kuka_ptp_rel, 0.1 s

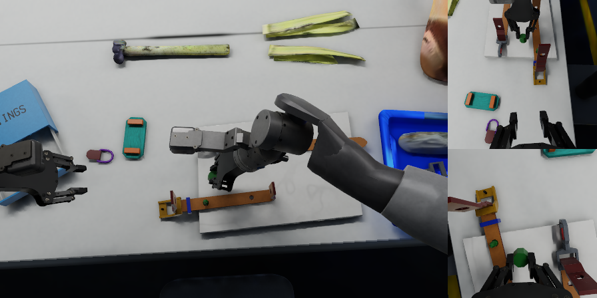R joints 81 25 -95 -79 46 47 45, 449 12 81, -2 42 -91, 99 -13 -8, 20. L joints -91 72 97 -86 -48 10 -73, 431 250 192, 6 -71 -71, -100 -8 0, 33. Camera 279 3 850, 28 -2 -96, -6 -100 0

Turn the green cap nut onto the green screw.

R: PTP_REL {A1 0.27, A2 -0.81, A3 -0.59, A4 0.19, A5 -0.15, A6 0.40, A7 -0.15}
R: GRIP(9.6)
L: GRIP(34.0)
